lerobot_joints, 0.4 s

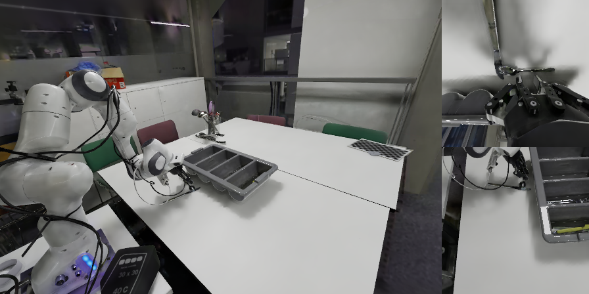R joints 50 37 -32 -143 -1 200 39, 544 108 25, 50 -11 -86, 19 98 -1, 35. Camera 51 -684 650, 63 65 -42, 69 -72 -7
{"j1.pos": 49.7, "j2.pos": 36.5, "j3.pos": -32.1, "j4.pos": -142.6, "j5.pos": -0.6, "j6.pos": 199.8, "j7.pos": 39.1, "grip.pos": 39}

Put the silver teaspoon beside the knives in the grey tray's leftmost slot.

{"j1.pos": 48.9, "j2.pos": 40.2, "j3.pos": -30.9, "j4.pos": -140.6, "j5.pos": 0.4, "j6.pos": 201.0, "j7.pos": 40.1, "grip.pos": 40}
